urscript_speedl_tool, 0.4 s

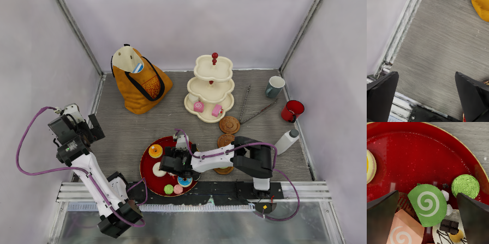R -51 921 347, -12 63 77, 99 4 12, 86. L -421 719 366, -32 64 70, 91 1 41, 86. Camera 963, -4 86 50, 100 4 0

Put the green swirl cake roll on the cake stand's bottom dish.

speedl(in_tool([0.000, 0.001, 0.000, 0.00, 0.00, 0.00]), a=5) # right
rq_move(44) # right
speedl(in_tool([0.000, 0.000, 0.000, 0.00, 0.00, 0.00]), a=5) # left
rq_move(0) # left
